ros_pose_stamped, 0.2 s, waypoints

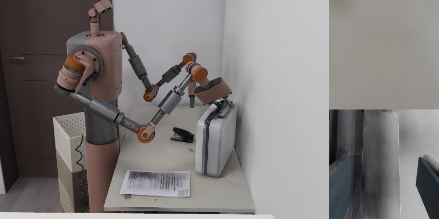R 624 -101 296, 54 45 -71, 84 -23 49, 40. L 460 412 121, 3 -1 -100, -1 -100 1, 78. Camera 518 -1776 879, -10 93 -34, 99 10 0
right_pose: {position: {x: 0.6241, y: -0.1014, z: 0.2958}, orientation: {x: 0.688, y: 0.619, z: 0.378, w: 0.014}}
right_gripper: {position: 0.0397}
left_pose: {position: {x: 0.4596, y: 0.4122, z: 0.1209}, orientation: {x: 1.000, y: -0.003, z: 0.013, w: 0.005}}
left_gripper: {position: 0.0780}

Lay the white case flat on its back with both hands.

right_pose: {position: {x: 0.6272, y: -0.0984, z: 0.2909}, orientation: {x: 0.689, y: 0.620, z: 0.375, w: 0.014}}
right_gripper: {position: 0.0381}
left_pose: {position: {x: 0.4598, y: 0.4122, z: 0.1211}, orientation: {x: 1.000, y: -0.004, z: 0.013, w: 0.005}}
